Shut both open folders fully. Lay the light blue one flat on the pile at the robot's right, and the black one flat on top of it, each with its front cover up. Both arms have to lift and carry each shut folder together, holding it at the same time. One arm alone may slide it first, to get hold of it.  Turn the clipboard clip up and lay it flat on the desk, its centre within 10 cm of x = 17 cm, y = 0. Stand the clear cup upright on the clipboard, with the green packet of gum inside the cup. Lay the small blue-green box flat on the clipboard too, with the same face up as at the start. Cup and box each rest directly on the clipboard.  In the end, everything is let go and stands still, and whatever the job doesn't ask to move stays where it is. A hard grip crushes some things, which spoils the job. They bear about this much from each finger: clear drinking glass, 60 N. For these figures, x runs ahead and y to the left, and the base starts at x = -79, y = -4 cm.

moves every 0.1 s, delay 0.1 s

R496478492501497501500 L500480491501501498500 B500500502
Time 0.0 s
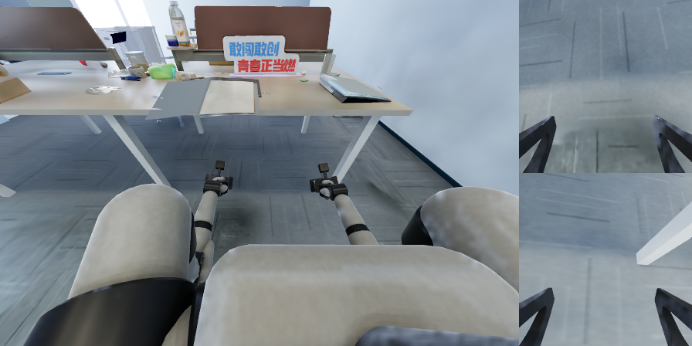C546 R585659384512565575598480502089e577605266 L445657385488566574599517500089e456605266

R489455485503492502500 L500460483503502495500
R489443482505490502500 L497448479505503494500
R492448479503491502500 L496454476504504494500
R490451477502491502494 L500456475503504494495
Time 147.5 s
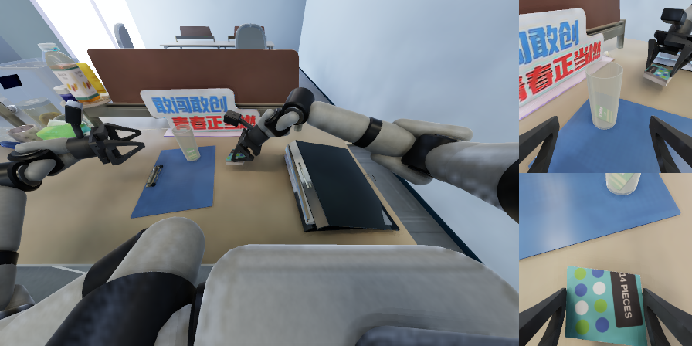C546 R477577352431572509513500599065e582540305 L410558349581513557557500418083e412568242

R468501474500489501500
R477498483500493501500
R479498486501494501500
R476501482501493501500
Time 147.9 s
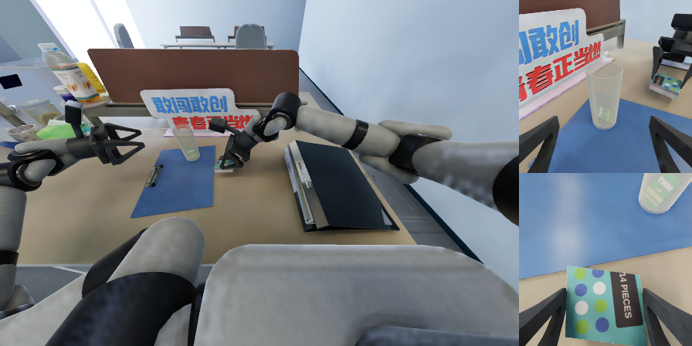C546 R468578345430571501503501600065e577541307 L410558349581513557557500418083e412568242

R469502474501490501500
R478498482501493502500
R479497485501493501500
R476500482501492501500
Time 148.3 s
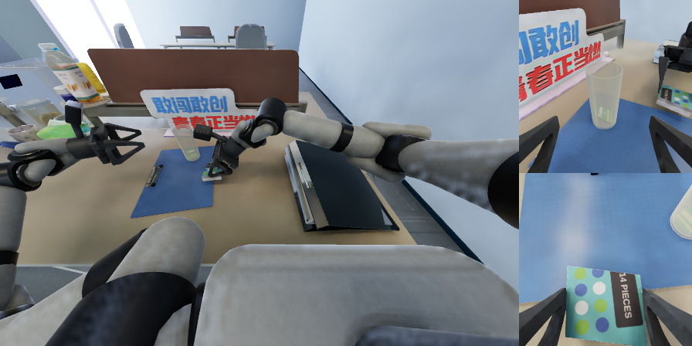C546 R460580337430571495493500600065e571542309 L410558349581513557557500418083e412568242

R468501474501490501500
R477498481500493501500
R478499485500493501500
R476503483501492501500
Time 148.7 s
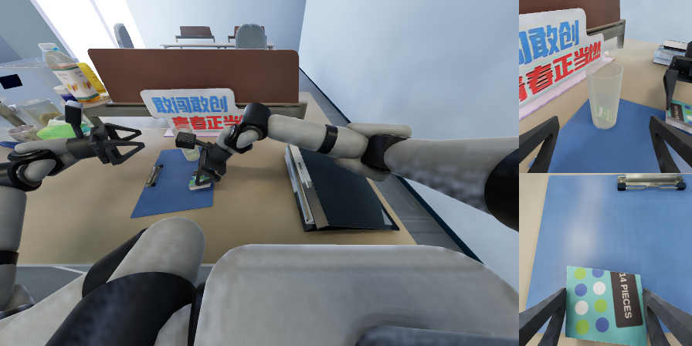C546 R450581330431571488483501599065e564543310 L410558349581513557557500418083e412568242

R471505476501491501500e476507502
R479505481500493501500e484509501
R489508491499497502500
R499514500
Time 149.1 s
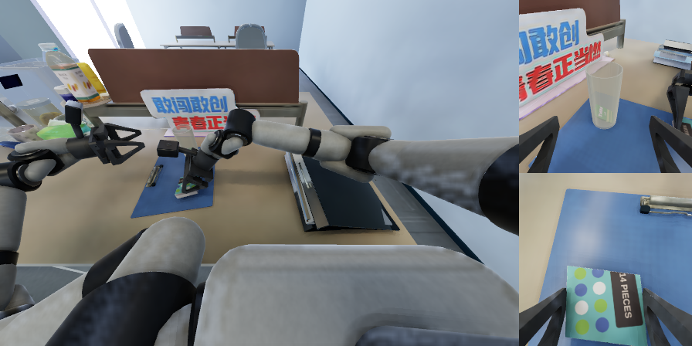C546 R442584324432571482474499597065e557544311 L410558349581513557557500418083e412568242

R500515500
R500507500501500501508
R501506500
R502505499
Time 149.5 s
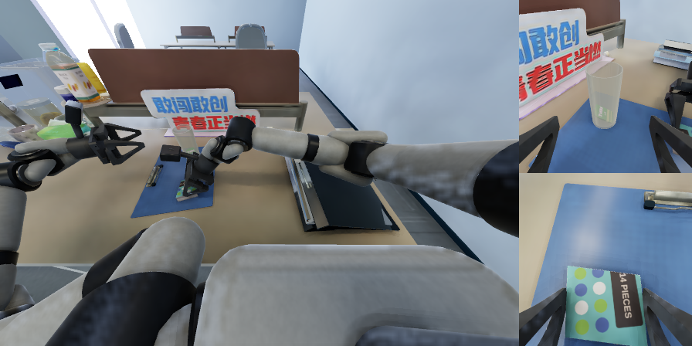C546 R441586323431570482474499596065e557546310 L410558349581513557557500418083e412568242

R502505499
R502505499
R502505499500500499518
R502505499500500499518
R501502501499500500512
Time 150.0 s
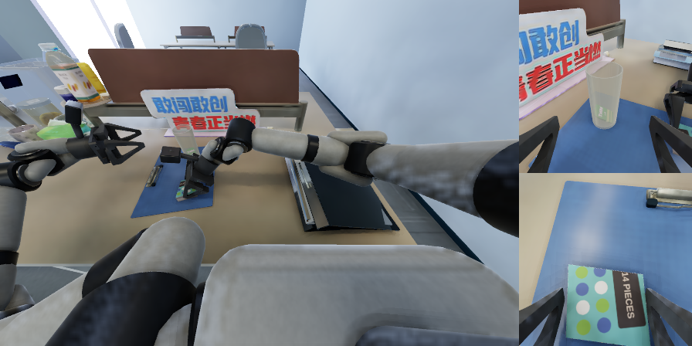C546 R441588322432571481473500596075e557546310 L410558349581513557557500418083e412568242

R500497504
R500498502
hold
hold
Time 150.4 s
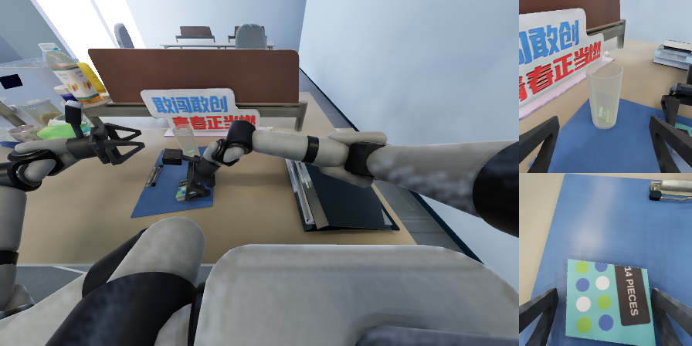C546 R442589323432571481473500596081e558546310 L410558349581513557557500418083e412568242

R505484501
R511469504
R516459505
R517460503
R519458503
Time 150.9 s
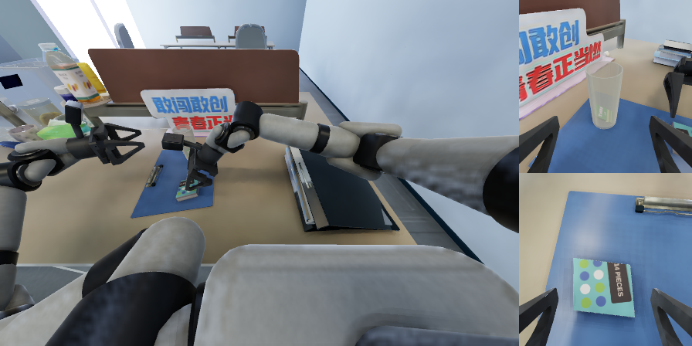C546 R446577325431570482474500597081e562541311 L410558349581513557557500418083e412568242

R520454505
R512470503
R505492500
R501505495
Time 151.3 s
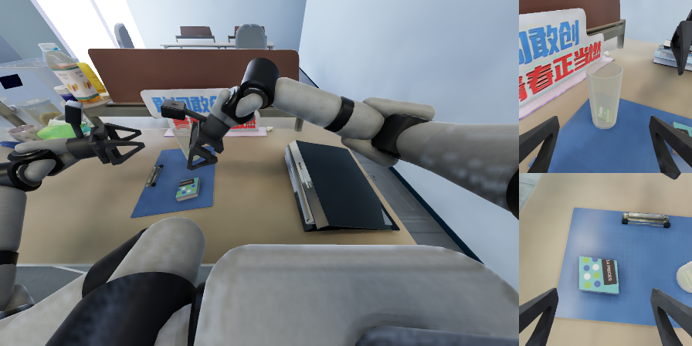C546 R452561328431570484475498597081e566533311 L410558349581513557557500418083e412568242

R500504495
R500502496
R500502496
R500502497
R500502498
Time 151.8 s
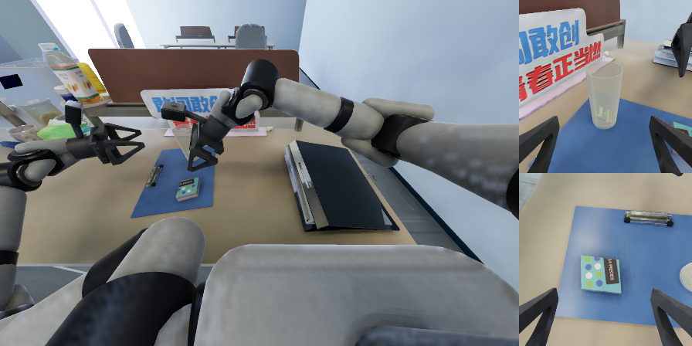C546 R452562328431571483475499597081e566533311 L410558349581513557557500418083e412568242

R500501498
hold
hold
hold
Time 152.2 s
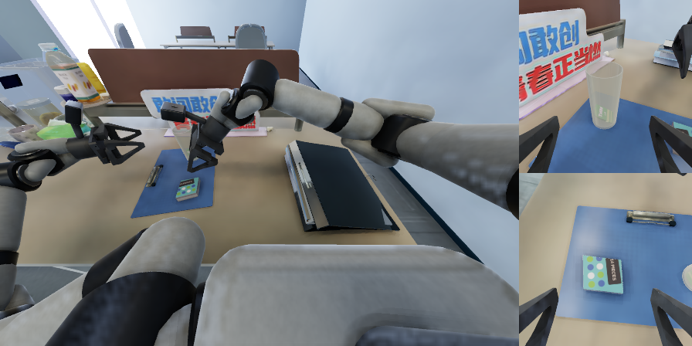C546 R452562327431571482474499597081e566533311 L410558349581513557557500418083e412568242

hold
hold
hold
hold
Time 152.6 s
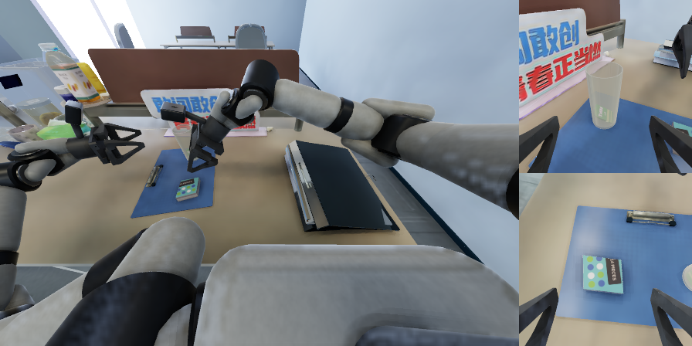C546 R452562327431571482474499597081e566533311 L410558349581513557557500418083e412568242

hold
hold
hold
hold
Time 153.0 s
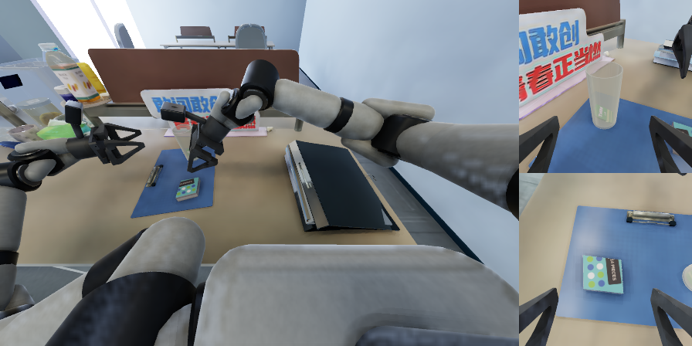C546 R452562327431571482474499597081e566533311 L410558349581513557557500418083e412568242

hold
hold
hold
hold
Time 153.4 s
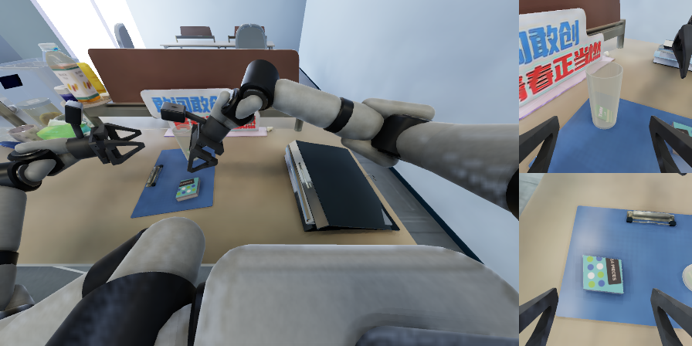C546 R452562327431571482474499597081e566533311 L410558349581513557557500418083e412568242

done
